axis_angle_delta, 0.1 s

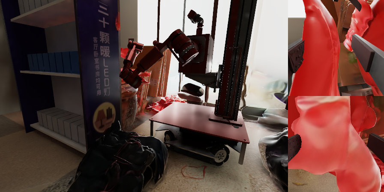R 609 -251 576, 57 7 -82, 13 -99 1, 94. L 543 23 719, 54 -83 -14, -7 12 -99, 56. Camera -194 1065 626, 49 -84 -22, -86 -51 1

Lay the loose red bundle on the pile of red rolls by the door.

right position: -0.6 0.1 5.3; rotation: -0.22 -0.69 0.69 5.1; gripper: 9.4
left position: 0.0 0.0 0.0; gripper: 1.7
